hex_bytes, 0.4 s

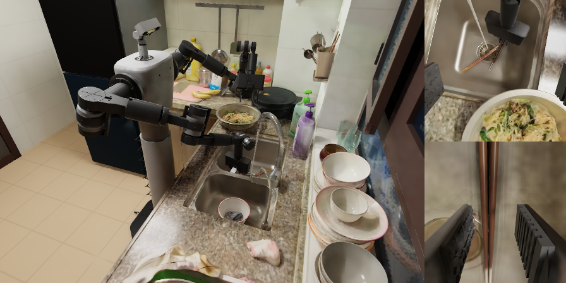R 142 1003 1119, 1 100 7, -83 -3 56, 29. L 198 604 1278, -8 88 -46, -98 0 17, 80. Camera 842, 0 56 83, 100 0 0

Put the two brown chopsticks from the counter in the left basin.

81285B3158168157F19FB800800800800800800000
